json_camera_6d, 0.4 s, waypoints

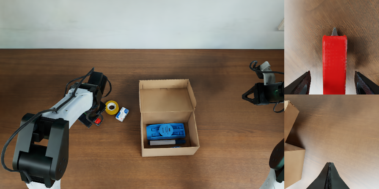R 365 8 831, -49 12 86, 87 4 49, 1. L -204 88 918, -23 36 90, 57 -70 42, 55. Camera 868, 2 -49 -87
{"right": {"position": [0.365, 0.008, 0.831], "rotation": [-0.026, -0.992, 0.122, 0.871, 0.038, 0.490], "gripper": 0.001}, "left": {"position": [-0.204, 0.088, 0.918], "rotation": [-0.789, -0.612, 0.045, 0.570, -0.704, 0.424], "gripper": 0.055}}

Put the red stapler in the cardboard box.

{"right": {"position": [0.365, 0.008, 0.831], "rotation": [-0.026, -0.992, 0.122, 0.871, 0.037, 0.490], "gripper": 0.001}, "left": {"position": [-0.204, 0.089, 0.918], "rotation": [-0.786, -0.616, 0.048, 0.574, -0.700, 0.426], "gripper": 0.051}}
